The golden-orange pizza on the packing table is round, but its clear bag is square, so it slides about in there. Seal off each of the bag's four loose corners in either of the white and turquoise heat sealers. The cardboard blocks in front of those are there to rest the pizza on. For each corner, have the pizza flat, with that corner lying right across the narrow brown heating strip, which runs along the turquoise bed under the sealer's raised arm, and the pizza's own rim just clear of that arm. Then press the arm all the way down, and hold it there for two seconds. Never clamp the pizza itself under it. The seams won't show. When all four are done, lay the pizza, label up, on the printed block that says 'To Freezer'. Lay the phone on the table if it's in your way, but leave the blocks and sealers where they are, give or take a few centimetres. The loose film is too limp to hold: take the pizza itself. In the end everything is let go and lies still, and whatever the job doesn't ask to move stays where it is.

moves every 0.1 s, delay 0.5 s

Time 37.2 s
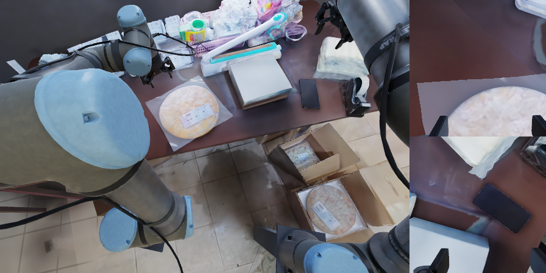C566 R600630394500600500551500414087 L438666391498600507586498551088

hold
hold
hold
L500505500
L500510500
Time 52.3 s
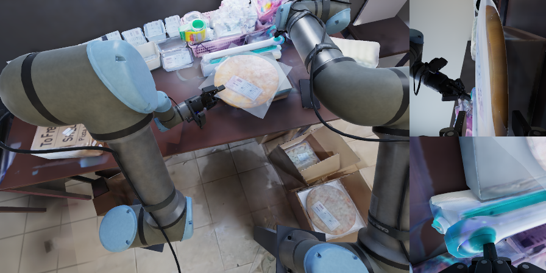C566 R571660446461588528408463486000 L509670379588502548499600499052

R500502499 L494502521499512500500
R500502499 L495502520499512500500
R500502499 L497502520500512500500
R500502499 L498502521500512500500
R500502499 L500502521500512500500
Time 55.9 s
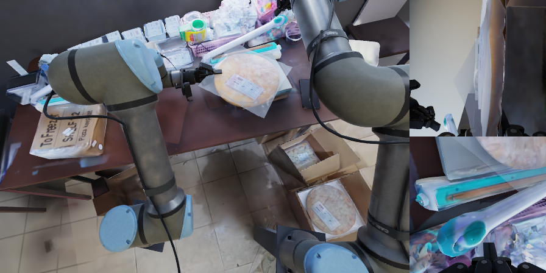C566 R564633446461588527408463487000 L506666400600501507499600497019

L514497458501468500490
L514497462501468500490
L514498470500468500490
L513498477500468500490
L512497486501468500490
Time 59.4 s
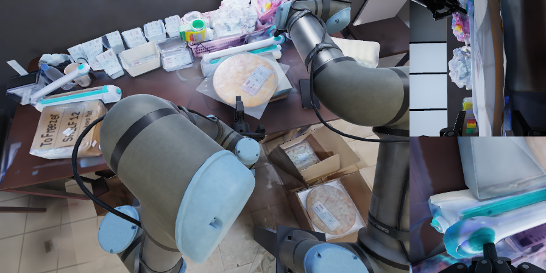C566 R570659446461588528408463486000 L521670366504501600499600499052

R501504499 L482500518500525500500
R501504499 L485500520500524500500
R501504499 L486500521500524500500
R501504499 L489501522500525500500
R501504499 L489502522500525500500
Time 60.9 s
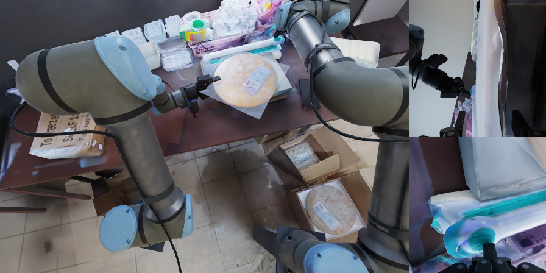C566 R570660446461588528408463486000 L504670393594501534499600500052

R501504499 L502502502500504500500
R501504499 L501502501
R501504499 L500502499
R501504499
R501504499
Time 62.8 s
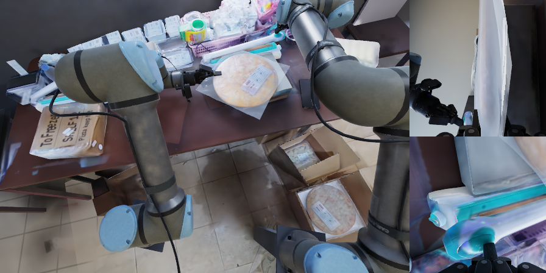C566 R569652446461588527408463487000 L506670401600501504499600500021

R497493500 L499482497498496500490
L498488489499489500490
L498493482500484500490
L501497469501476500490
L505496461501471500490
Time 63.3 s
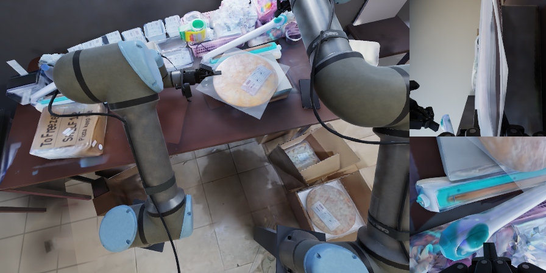C566 R564634446461588527408463487000 L506669401600501504499600498019

L510496453500468500490
L512497454501468500490
L514497457501468500490
L515497461501468500490
L515496470500468500490
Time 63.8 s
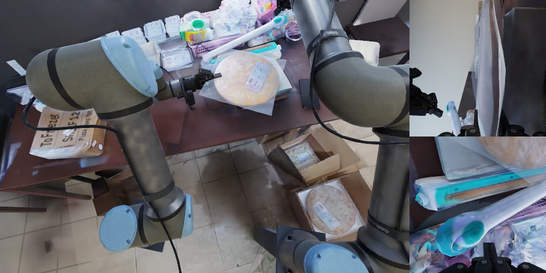C566 R564633446461588527408463487000 L506666392596501528500600497019

L514497477501468500490
L513496486501468500490
L513497490501468500490
L515498495500468500490
L517498496500468500490
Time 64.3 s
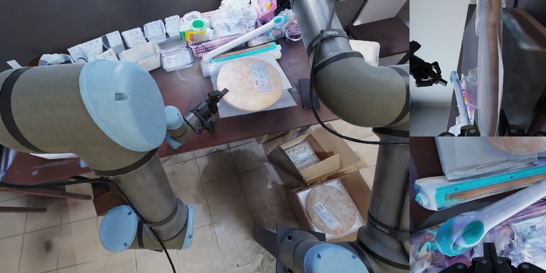C566 R564633446461588527408463487000 L512665372569502572501600497019

L518498497501473500490
L517498496501478500490
L512505497500486501490
L508509498500492501490
L503514499500497502490
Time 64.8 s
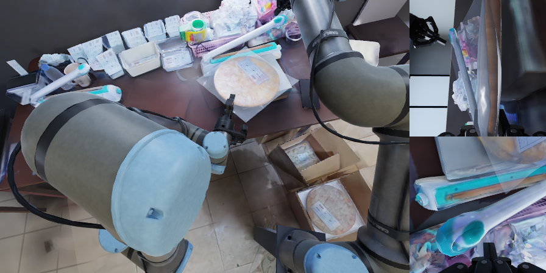C566 R564633446461588527408463487000 L518665367524502597502600498019

L502513500
L501508500
L501503500
hold
hold
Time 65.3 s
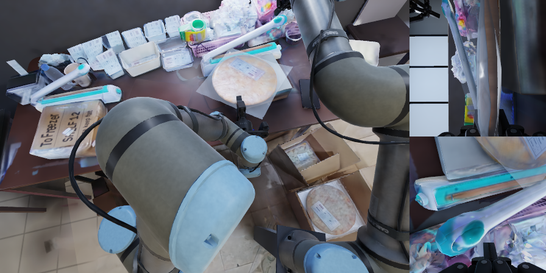C566 R564633446461588527408463487000 L523667365496502600501600498019

R503507501 L501500500500500500534
R505513501 L501500501500500500534
R509529500 L501500501500500500534
R512540500 L500501500500500500523
R513550499 L498501501500502501511
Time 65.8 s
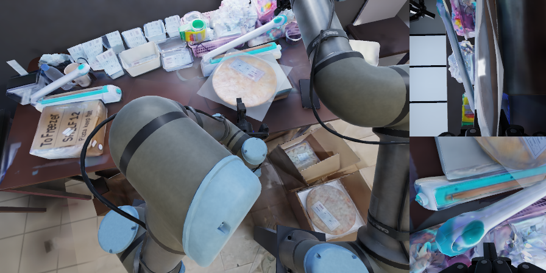C566 R564633446461588527408463487000 L523670365496502600500600498019

R513553499 L496500501500504501500
R510546498 L490499504500510500500
R507537499 L487497505500514499500
R504524499 L481498509500520499500
R503518499 L480498511501522500500
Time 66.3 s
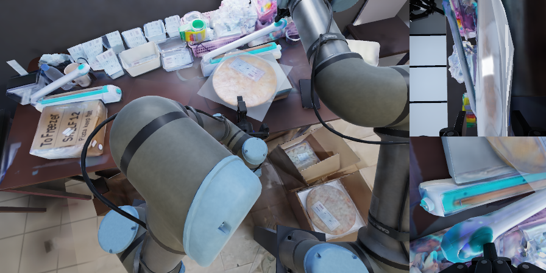C566 R567643446461588528408463486000 L524670365496502600500600498052

R502511498 L478498514501524500500
R502509498 L480498515500524500500
R502507499 L481498517500525500500
R502506498 L483498518500525499500
R502506498 L484499520500525499500
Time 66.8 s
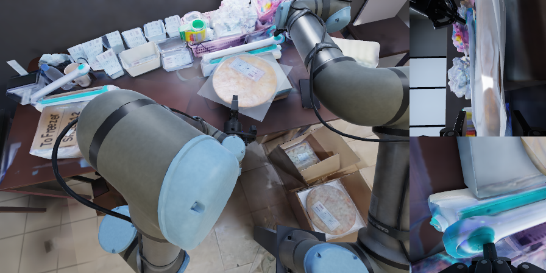C566 R570659446461588528408463486000 L518671368517502599499600498052

R502506498 L485499521500524500500
R502506498 L487500522500524500500
R502506498 L489500522500525500500
R502506498 L492501523500525500500
R502506498 L493501523500525500500
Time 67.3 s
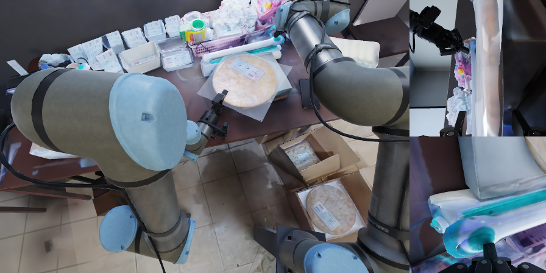C566 R570660446460587528408463486000 L510670375554501584499600499052

R502506498 L496501524500524500500
R502506498 L496500524500525500500
R502506498 L499501524500525500500
R502506498 L500501523500525500500
R502506498 L503501520499521500500
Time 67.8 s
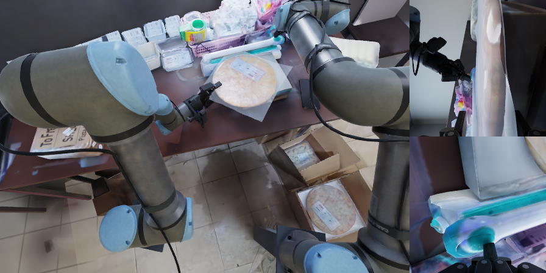C566 R570660446460587528408463486000 L505670385583501556499600500052

R502506498 L504500517499518500500
R502506498 L504500511499512500500
R502506498 L502501507500508500500
R502506498 L501501502500504500500
R502506498
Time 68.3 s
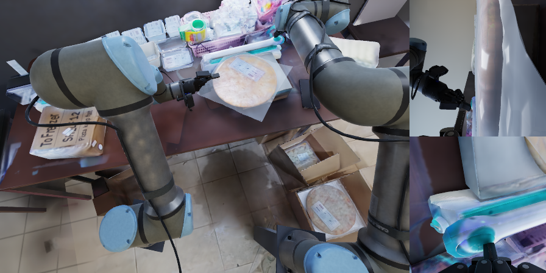C566 R570660446460587528408463486000 L504670396598501520499600501052

R502506498
R502506498
R502506498
R502506498
R502506498
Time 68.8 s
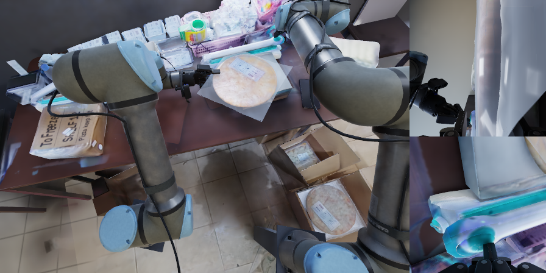C566 R570660446460587528408463486000 L505670400600501504499600500052

R502506498
R502506498
R502506498
R502506498
R502506498
R502506498
R502506498
R501497499 L500500500500500500460
R500488499 L500500500500500500460
R496468500 L500500500500500500460
R492452500 L500500500500500500465
R488445500 L500500500500500500479
R486449500 L500500500500500500480
R487461500 L500494500499500500481
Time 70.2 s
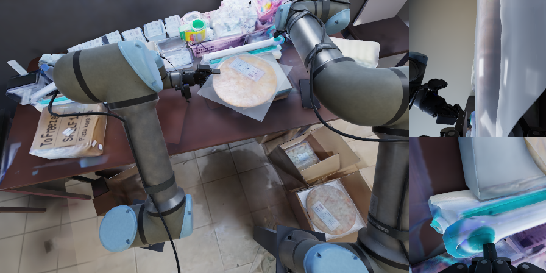C566 R570659446460588527408463486000 L505670400600501504499600500043

R490469500 L500489500498500500481
R495484499 L500484499498498500490
R498492499 L499483497498496500490
L499488489499489500490
L498493482500483500490
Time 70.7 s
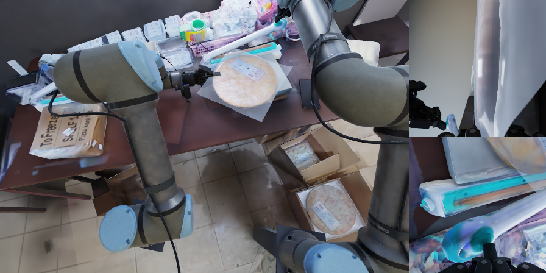C566 R566639446461588527408463487000 L505670400600501504499600500019

L501497469501475500490
L504497462501471500490
L510497455501468500490
L513497455501468500490
L515498457501468501490
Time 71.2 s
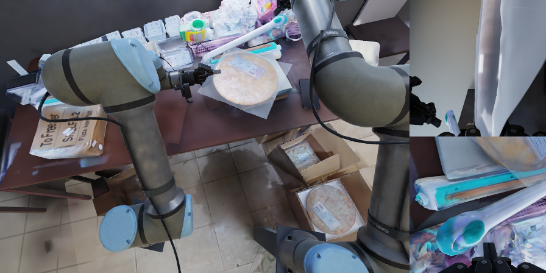C566 R564633446461588527408463487000 L505665397599501512499600496019

L515497461500468500490
L515497471501467500490
L514497477501467500490
L513497487501467500490
L513497491500468500490
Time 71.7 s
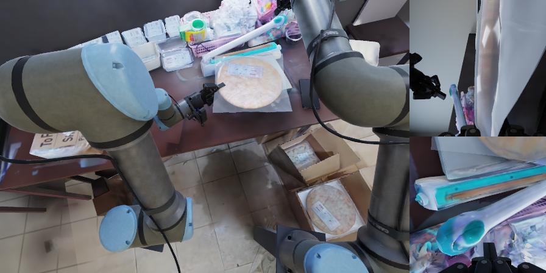C566 R564633446461588527408463487000 L509665379583501556501600497019

L515498497500468500490
L516499497500468500490
L517499497501473500490
L516499496501477500490
L511505497500486501490
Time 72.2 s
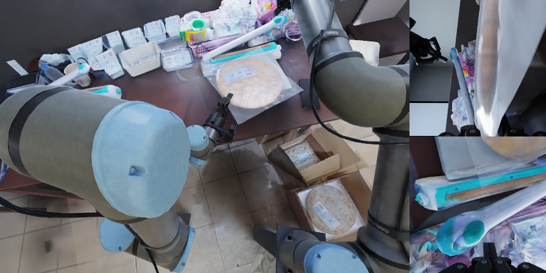C566 R564633446461588527408463487000 L516665368543502590502600497019

L507510498500491502490
L501514499500497502490
L501514500500499502490
L500509500
L499505501
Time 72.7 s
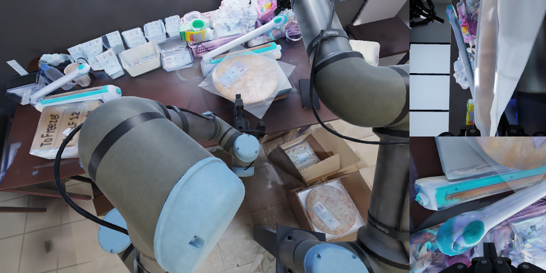C566 R564633446461588527408463487000 L523665366501501600502600499019

hold
hold
hold
hold
R502507501
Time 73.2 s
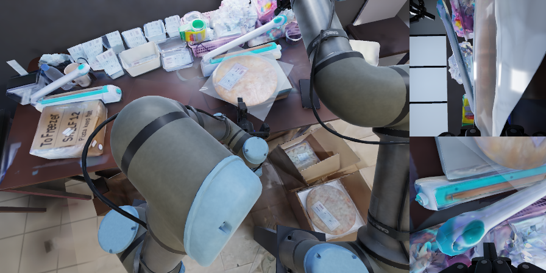C566 R564633446461588527408463487000 L524670366496502600500600498019

R504514501
R509528501
R513540500
R514549500
R513553499
R510546499
R507538498
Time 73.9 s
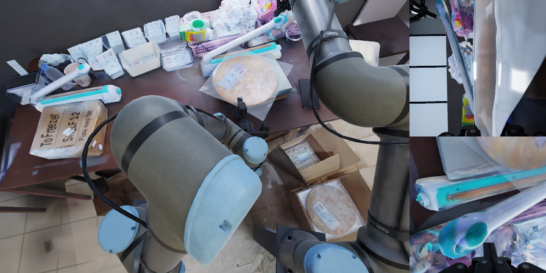C566 R565635446461588527408463486000 L524670366496502600500600498019

R504524499
R503518499
R502512499
R501511499
R501507499
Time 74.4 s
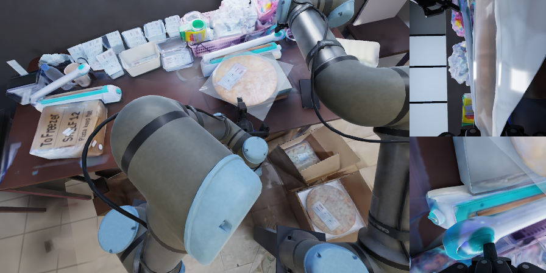C566 R570655446461588528408463486000 L524670366496502600500600498019

R501506499
R501506499
R501506499
R501506499
R501506499
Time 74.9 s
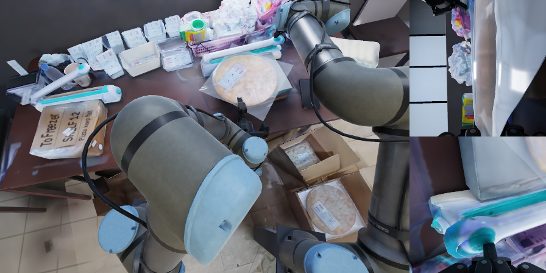C566 R570660446461588528408463486000 L524670366496502600500600498019

R501506499
R501506499
R501506499
R501506499
R501506499
R501506499
R501506499
R501506499
R501506499
R501506499
R501506499
R501506499
R501506499
R501506499
R501506499
R501506499
R501506499
R501506499
R501506499
R501506499
R501506499
R501506499
R501506499
R501506499
R500497499
R499488500
R496470500
R493456501
R489449501 L500497500
R487451501 L500494500
R485452499 L497488496500499498490
R484452497 L493483492501499497490
R491457487500500500540 L480483478501499497490
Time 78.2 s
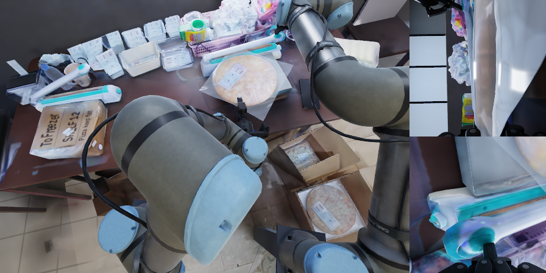C566 R569653446461588527408463487000 L524670366496502600500600498019

R498463477500500500540 L468486468501499499490
R505475474500500500540 L456489458500497499490
R508483478500500500540 L450490455501496499490
R506493488500500500540 L444491455501495499490
R503497495500500500540 L440491458501495499490
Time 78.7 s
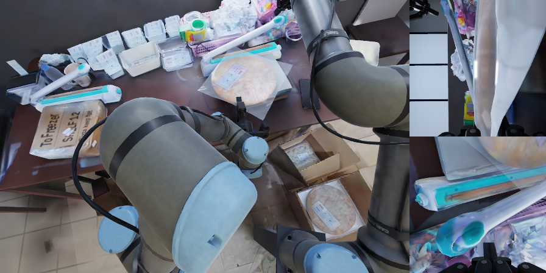C566 R563631445461588527408463487001 L522667364495502600501600498019

R500500501500500500532 L436490464500492499490
R500500501500500500519 L433490468500490499490
R500501500500500500506 L431491475501487500490
R500502500 L429492479501486500490
L428492484501483500490
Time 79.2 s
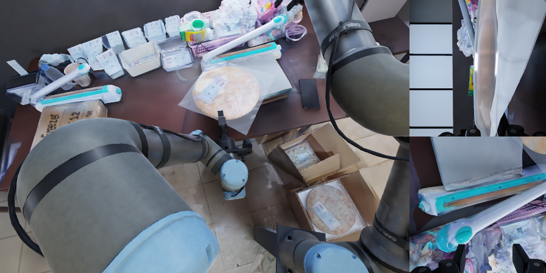C566 R565621436461588527408463487061 L500663344490502599502600499019

L428491488500481499490
L427492492500478499490
L426492494500477499490
L428493497501475500490
L430494498501475500490
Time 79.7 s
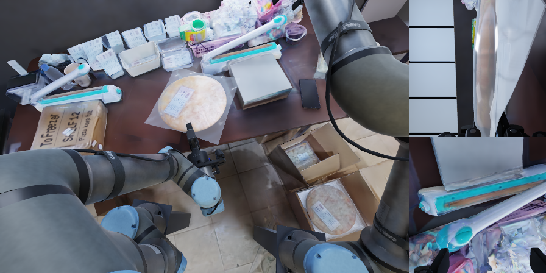C566 R565621437461588527408463487087 L468659331472501596502600499019

L429495500501473500490
L427497501500472500490
L427498502500471500490
L427499501500471500490
L427499501501472500490
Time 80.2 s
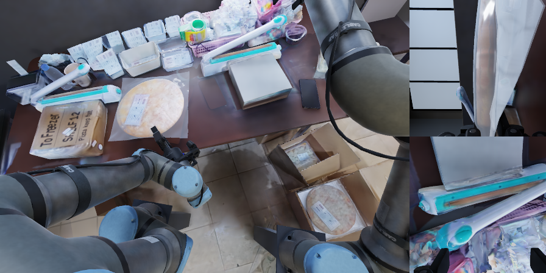C566 R565621437461588527408463487087 L435656328440502580502600500019

L426500502501472500490
L427501502500473500490
L429502502500474500490
L445509501500481500490
L460516501500486500490
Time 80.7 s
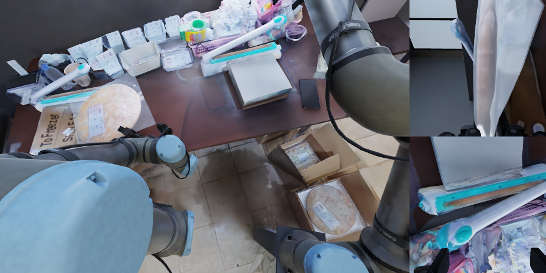C566 R565621437461588527408463487087 L401655328411501545502600501019

L481522501499494500490
L492523501499497500490
L500520501498500500490
L500517500497500500490
L500511500
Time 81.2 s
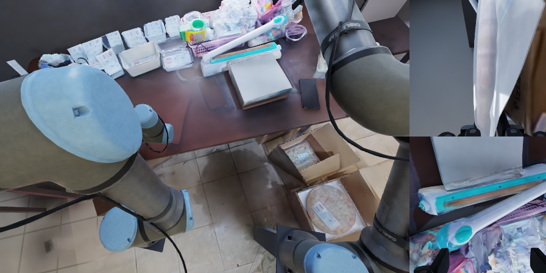C566 R565621437461588527408463487087 L371657329400501509502600502019

L500508500
L500503501
hold
hold
hold
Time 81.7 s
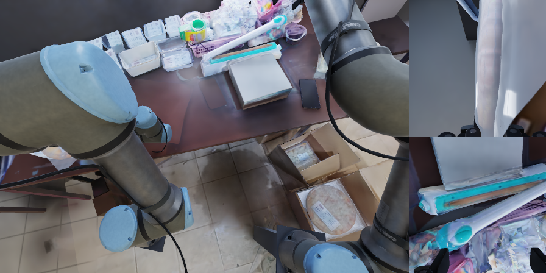C566 R565621437461588527408463487087 L368666329400502504501600499019

L500501501499500500534
L500501501499500500534
L500501500499500500534
L500501500500500500524
L507500499501502500511
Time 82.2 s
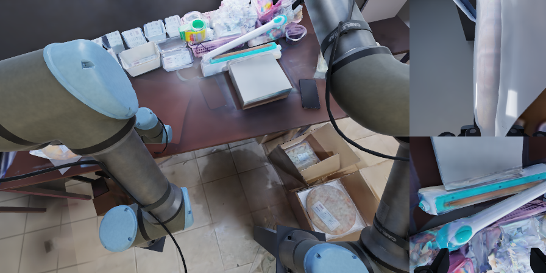C566 R565621437461588527408463487087 L368667329400502504501600498019

L514500499501504500500
L531499497501509500500
L542498496501513500500
L551493495501516500500
L551490495501516500500
